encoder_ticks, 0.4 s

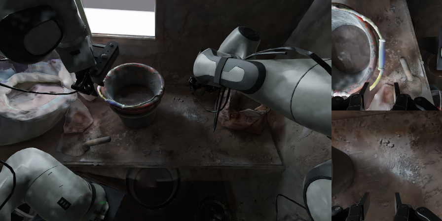R joints 25 5 1 -120 15 138 -2, 543 -7 257, 14 25 -96, 30 -93 -20, 41. L joints -14 -54 11 -146 11 99 81, 303 322 404, 10 0 -99, -99 -1 -10, 41. Camera -8 1 847, 56 14 -82, 30 -95 5
2328,2109,2064,681,2223,3618,2026,41,1889,1430,2178,384,2168,3172,2967,41

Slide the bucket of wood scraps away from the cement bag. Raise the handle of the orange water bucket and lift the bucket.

done
